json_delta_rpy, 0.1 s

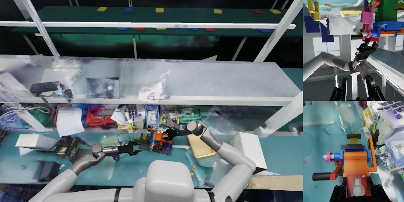R 421 -41 209, 13 69 -72, 98 -19 0, 40. L 304 136 272, 22 -96 -20, 97 22 0, 37. Camera -52 57 1192, 63 0 -77, 2 -100 1

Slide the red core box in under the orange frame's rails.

{"right": {"rotation": {"roll": 0.3, "pitch": 0.0, "yaw": 0.0}, "grip": 0.75}, "left": {"grip": 0.54}}
